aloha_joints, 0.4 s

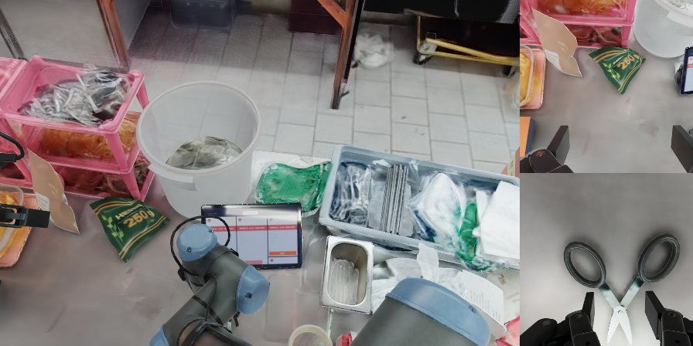R joints -33 -112 -110 -61 94 15, 363 38 20, -18 -15 -97, 65 -76 0, 46. L joints -45 -54 -111 -85 71 39, 372 368 413, 46 -1 -89, 3 -100 2, 88. Camera 16 -93 1121, 58 8 -81, 14 -99 0
[-0.780, -0.944, -1.934, -1.492, 1.234, 0.685, 1.00, -0.579, -1.960, -1.920, -1.064, 1.643, 0.266, 0.53]

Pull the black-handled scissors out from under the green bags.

[-0.780, -0.944, -1.934, -1.492, 1.234, 0.685, 1.00, -0.579, -1.966, -1.928, -1.048, 1.643, 0.266, 0.33]
